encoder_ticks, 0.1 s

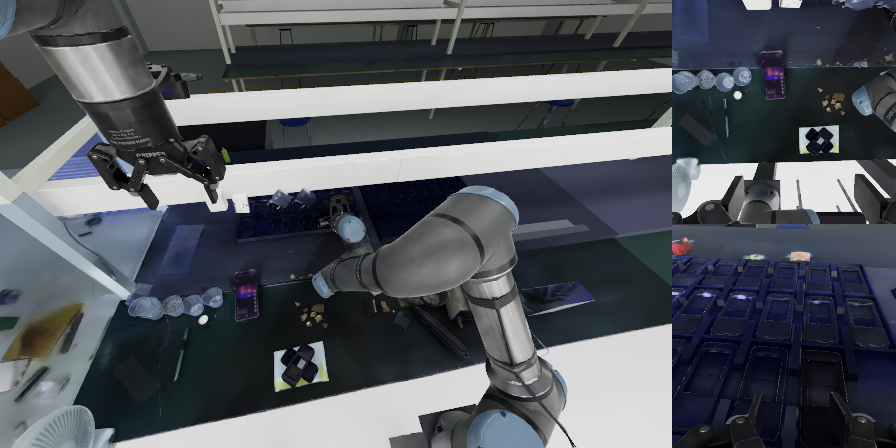R joints -58 -130 -105 14 70 16, 757 -102 47, 78 8 -62, 11 -99 1, 57. L joints -88 -84 -61 -125 90 2, 377 190 518, -1 0 -100, -1 -100 0, 88. Camera 54 0 786, 67 -11 -74, -16 -99 0
1387,564,849,2208,2843,2229,57,1050,1098,1351,620,3076,2073,88

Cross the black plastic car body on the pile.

1369,543,881,2204,2802,2266,58,1050,1098,1351,620,3076,2073,88
